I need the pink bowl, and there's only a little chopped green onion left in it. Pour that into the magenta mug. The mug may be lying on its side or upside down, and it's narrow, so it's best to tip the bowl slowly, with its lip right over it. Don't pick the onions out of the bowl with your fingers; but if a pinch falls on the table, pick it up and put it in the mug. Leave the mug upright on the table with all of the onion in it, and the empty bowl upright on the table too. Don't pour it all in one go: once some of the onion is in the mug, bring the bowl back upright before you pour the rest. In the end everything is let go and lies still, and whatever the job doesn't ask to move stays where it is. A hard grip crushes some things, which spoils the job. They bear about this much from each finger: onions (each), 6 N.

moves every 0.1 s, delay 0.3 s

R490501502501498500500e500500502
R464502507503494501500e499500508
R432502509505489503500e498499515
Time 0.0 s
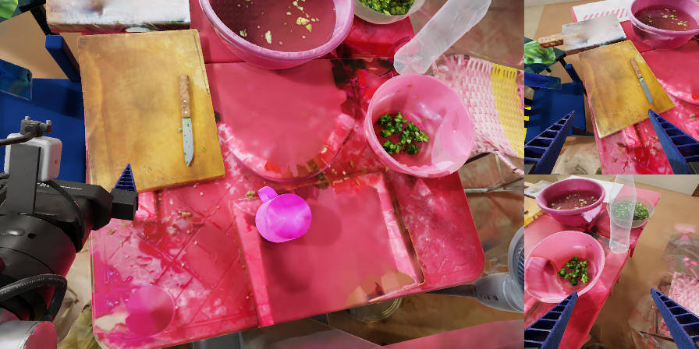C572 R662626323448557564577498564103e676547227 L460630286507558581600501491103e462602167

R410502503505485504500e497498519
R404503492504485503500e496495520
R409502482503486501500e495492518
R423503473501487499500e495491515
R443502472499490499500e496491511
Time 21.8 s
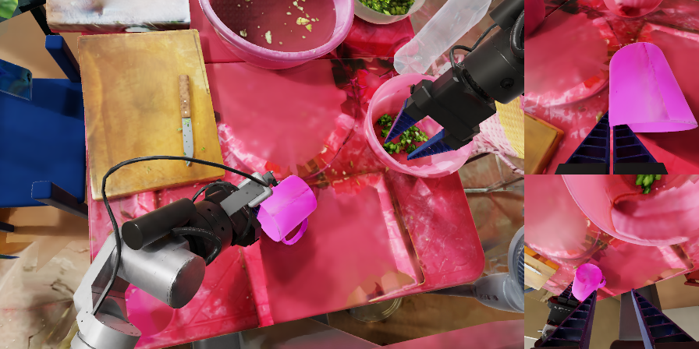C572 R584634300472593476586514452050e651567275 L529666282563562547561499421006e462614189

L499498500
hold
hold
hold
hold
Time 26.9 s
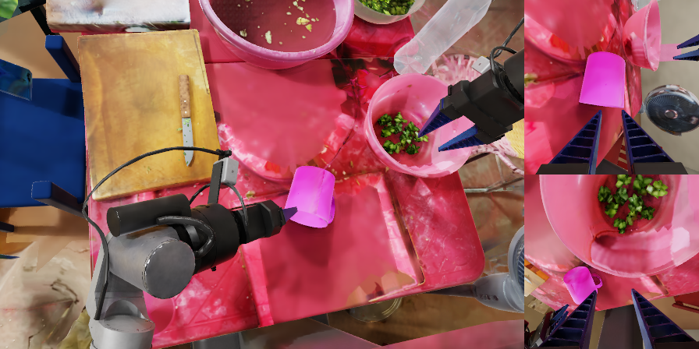C572 R603638306473595487590520461050e659563267 L541654275577551538555416501030e476620187

L502502498500498496509e496497495
L504501497500498495509
L505501497500498494505
L504501497500498494500
L504501497500498494500
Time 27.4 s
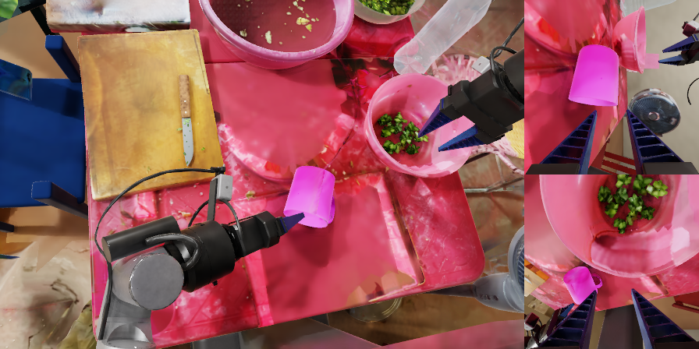C572 R603638306473595487590520461050e659563267 L544654272583536543538408504045e479619180

L504501498500498495500e498498496
L502501499500498497500e494497498
L501502498
hold
hold
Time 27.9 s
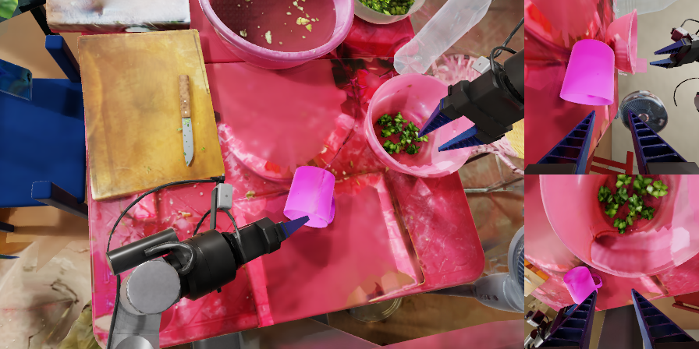C572 R603638306473595487590520461050e659563267 L546654271584527546528404505047e481618178

hold
L503502503
L507503505
L516504511
L522506515
L515502510e496504512
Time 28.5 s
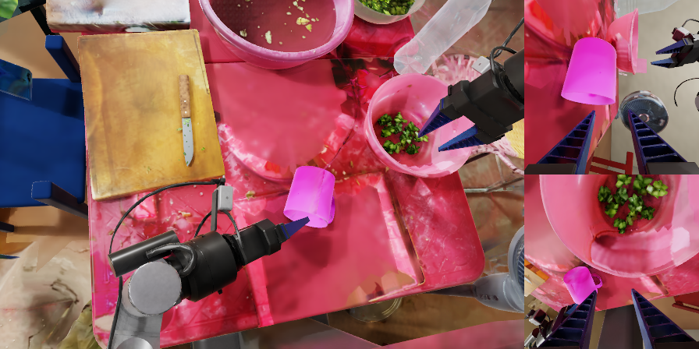C572 R603638306473595487590520461050e659563267 L547655271584527546528404505047e481618178

L513502508e493502512
L515505508501501500500
L516504509
L510503507
L505501504e495500506
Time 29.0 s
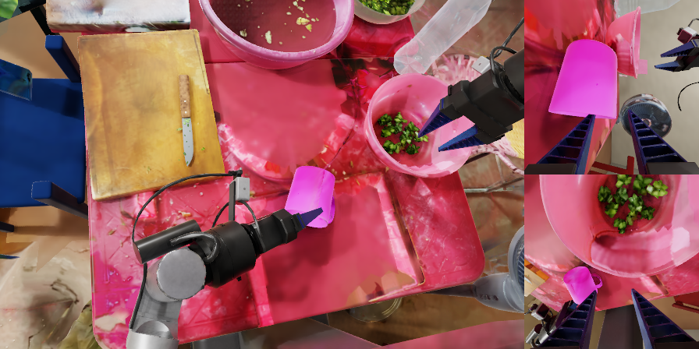C572 R603638306473595487590520461050e659563267 L555658276584527547528404505047e481621183

L502499502e493499504
L500500500500501501460
L500499500500501500460
L500499501500500500468
L501499500500500500487
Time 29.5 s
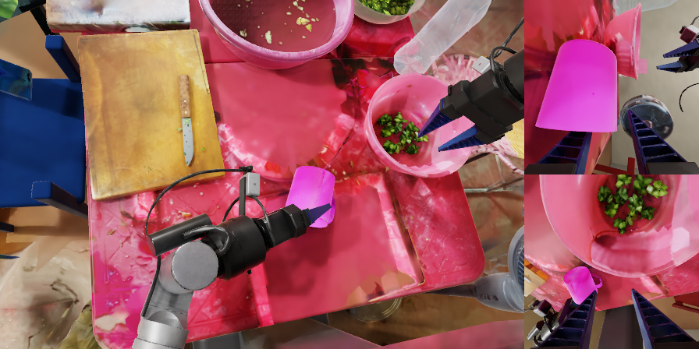C572 R603638306473595487590520461050e659563267 L558659278585527546528404504040e482622187

L500501500500500501495
L500501500500500500495
L500501500500500500495
L500496499
L500490500
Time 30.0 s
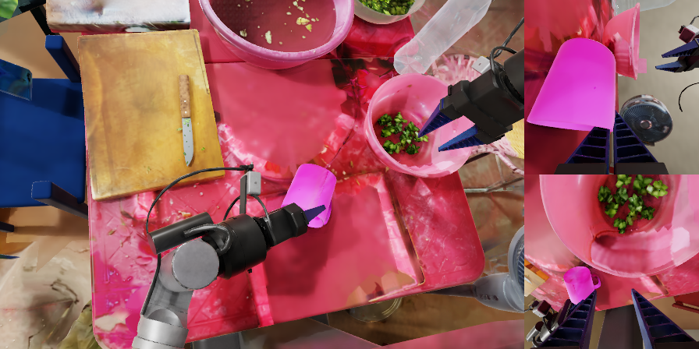C572 R603638306473595487590520461050e659563267 L559658278585526546528404504007e481622187

L500486500
L501482501
L501488500
L501494500e494499501
L501497500e495499501
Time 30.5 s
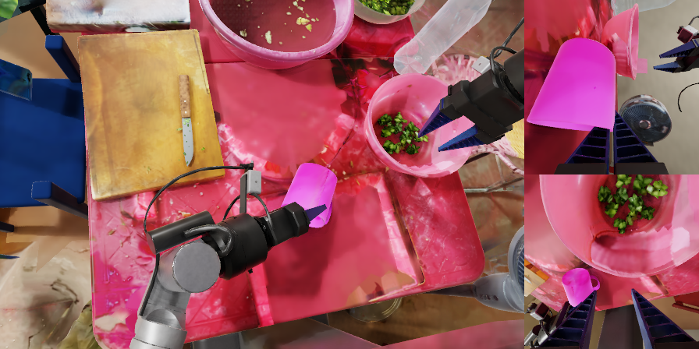C572 R603638306473595487590520461050e659563267 L558656278584527546529404505006e480621187

L501496501
L501496501
L501496501
L501497501
L501498501
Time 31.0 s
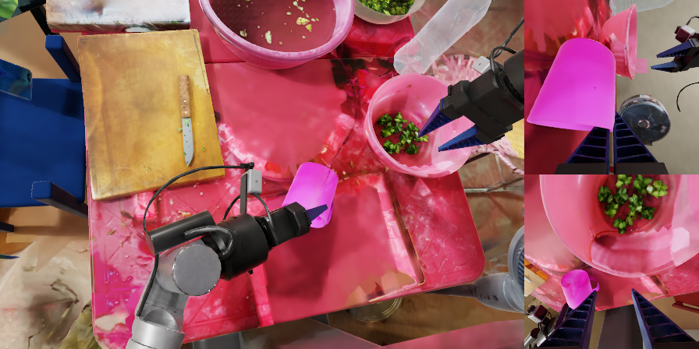C572 R603638306473595487590520461050e659563267 L558654278584527546529404504006e479621186

hold
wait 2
R501500500 L499497503497499500495
R501500501500499500500 L498495506494498500495
R502501501 L497493509493498501495
R502501501 L496492510492497501495
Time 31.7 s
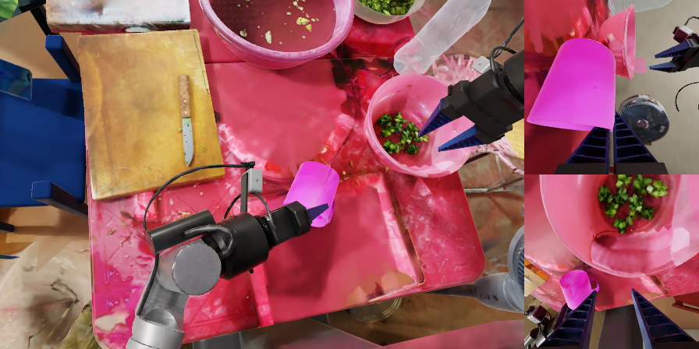C572 R603638306473595487590520461050e659563267 L558653278585527546528404505006e478621187

R502500501 L496491511493497501495
R503501501501499500500 L496493510494498501495
R504501501 L496493510493497501495
R505501501 L496493511491497501495
R505501502501500500500 L496491511492497501495
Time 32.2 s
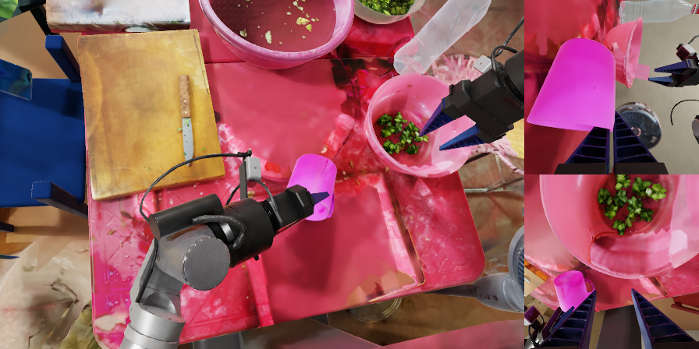C572 R604638307473595487590520462050e660563267 L557650283582534546528406521006e477621191

R505501503 L496492511494497501495
R506501503501499500500 L497493510491497500495
R509501504502498500500 L496493512488495500495
R509501503 L497493511491496501495
R510502504502500500500 L498496509489496501495e494498521
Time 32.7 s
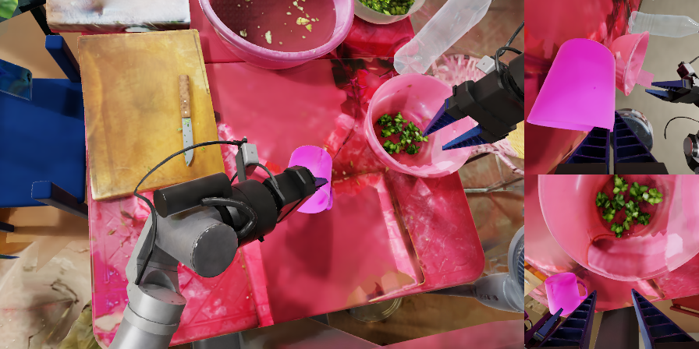C572 R606638307473596488591521464050e660563266 L555646288579543544528411537006e476622198

R512502505503499500500 L497499509485495501495e494498524
R510501504 L497500506491497502495
R510502504502499500500 L497501506491496501495
R513502505 L497502506487495501495
R511502504501499500500 L498500507491497501495
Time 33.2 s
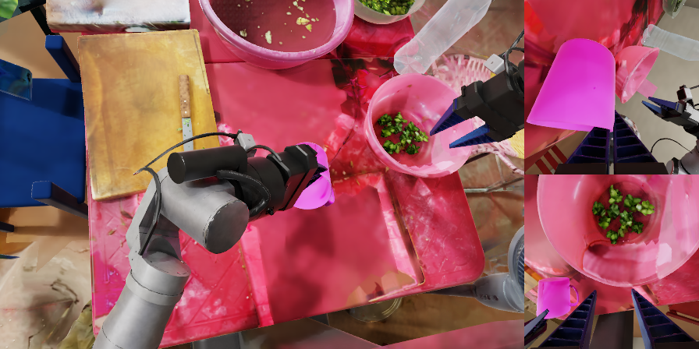C572 R611639309473596491592522467050e662562264 L554644293574554540525423558006e476622208

R509501504502499500500 L498501506490496500495
R512502504503499500500 L497503506486494500495e495494522
R510501504 L498501506490496501495e493494518
R510502503501499500500 L497502505490497502495
R512502505502498500500 L497503505486495501495
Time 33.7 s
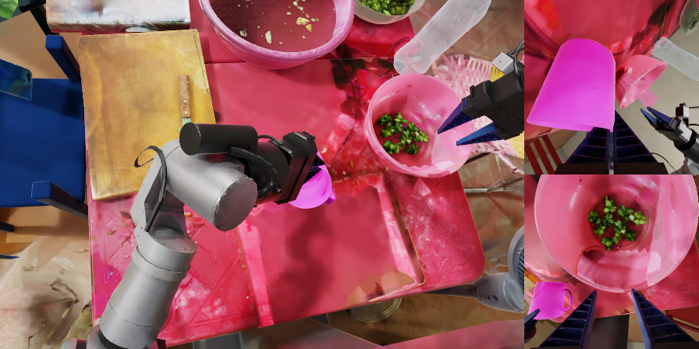C572 R616640311474596494592524470050e663561262 L553645296571562534520437575006e477621216

R510502504 L498501506490497500495
R509501504502499500500 L498502505490497501495
R512502505 L497503506486494501495
R510501503502500500500 L498501506490496501495e496492516
R510501503502499500500 L498503505490496501495e495491516
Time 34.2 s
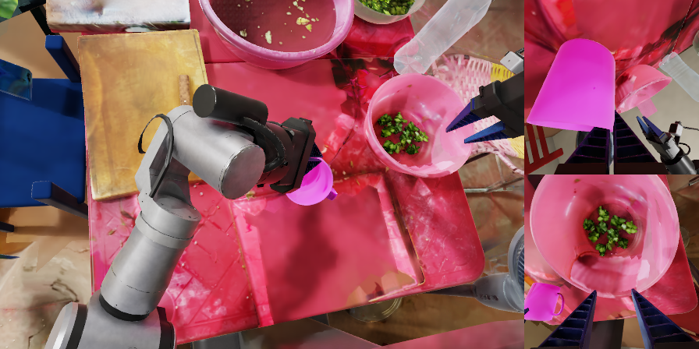C572 R621641313474596497593524473050e665560261 L552645298567570525516454587006e477619226

R512502504502498500500 L496506505486495501495
R510502504 L497504504490496501495
R510502504502500500500 L498503505490496501495
R512503504502499501500 L498505504486495501495
R510503503 L498503505489496500495
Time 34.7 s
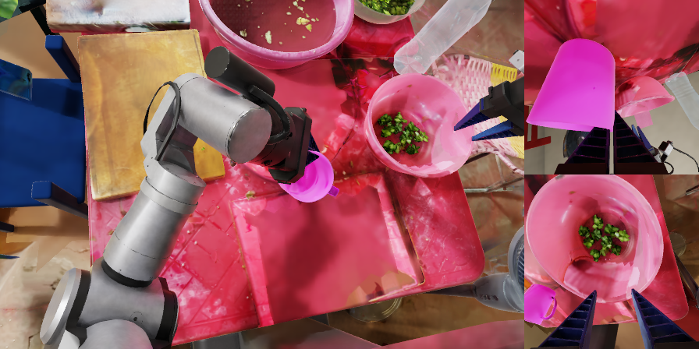C572 R626641314474597499594525476050e666560259 L552647300565575515509473596006e477615234

R510503504501500500500 L498504505489496500495e496488515
R511504504502499500500 L497505506486494501495e496485519
R509503503 L495505506490496502495
R506502502 L496507506495498501495
R505502502 L496509509496499500495
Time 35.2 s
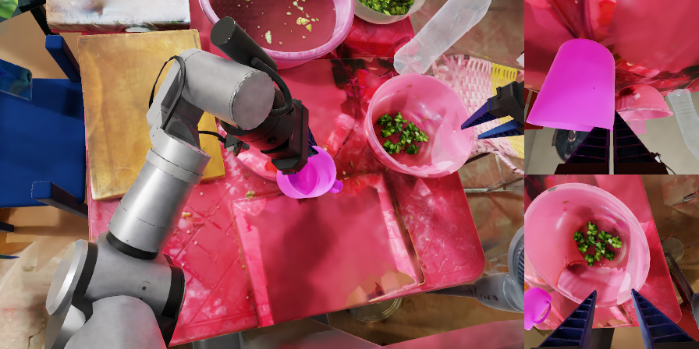C572 R632643316474596502594526478050e666560258 L552648302564577504502493600006e479611242

R505503502501499500500 L496509512497499500495
R504503501 L496508512497498500495
R504502501 L497507510497498500495e499491510
R505502502 L497507510e498490510
R503502501 L495506506
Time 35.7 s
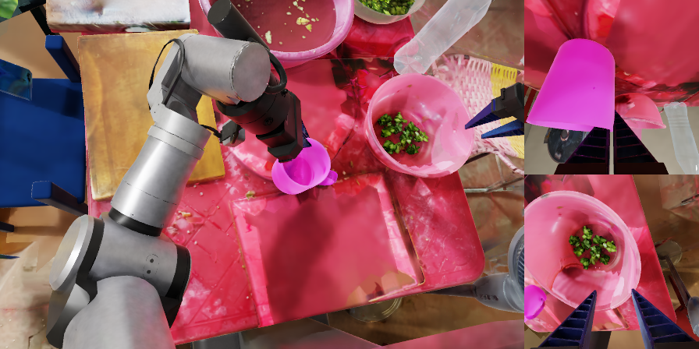C572 R635644317474596503594526479050e666560258 L549652307562579498497505600006e480607248

R502502500 L496506504
R503502500 L497506506
R503502500 L498507506
R503503500 L499506505
R503503500500499500500 L498505504
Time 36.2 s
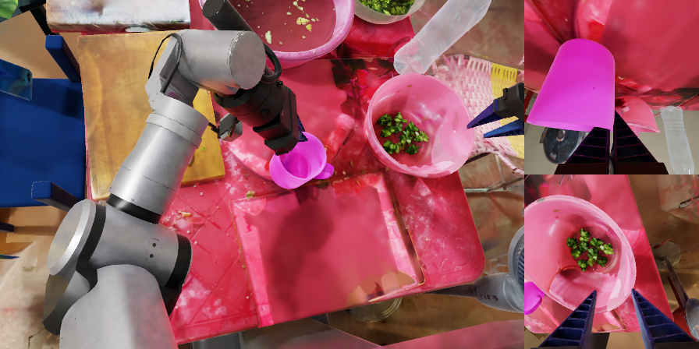C572 R637645318474597504594526480050e666560258 L548654311562578497496507600006e480604251

R502502500 L499505504
R502502500 L499504504
R502502500 L499504504e499494505
R502502500 L499504504e499494505
R502502500 L496505503
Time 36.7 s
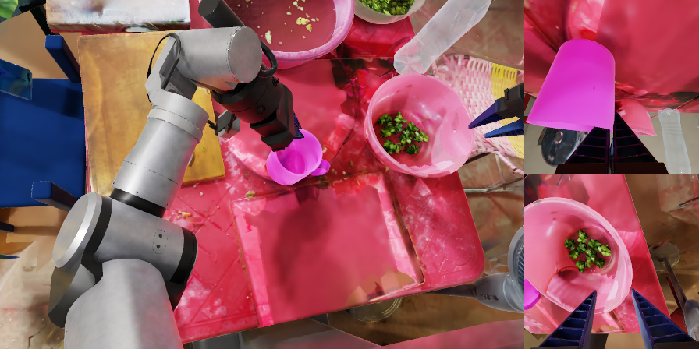C572 R639645318474596504594526480050e666561258 L547657313562578497496507600006e482603253

R503502500 L497504502
R504503500501499500500 L499503501
R504503501 L500503500
R504502501 L500503500
R504502501 L500504500
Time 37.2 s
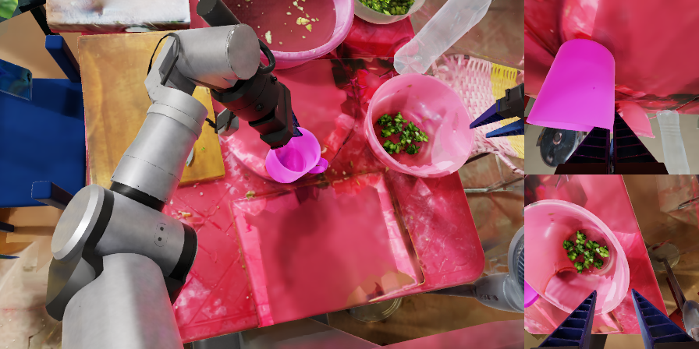C572 R640646319474596504595526481050e666561258 L547658314562578497496507600006e482601254

R503502501 L500504500
R503502501 L500503499
R502502500 L499503500e497496502
L499502500e497496502
L497502501
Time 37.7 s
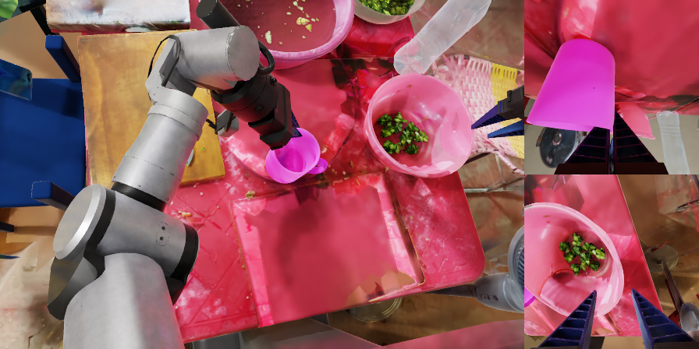C572 R642647319474597505595526481050e666562258 L547659315562578497496507600006e482601255

L498501500499500501531
L498501500499500501531
L500500500500500500522
hold
hold
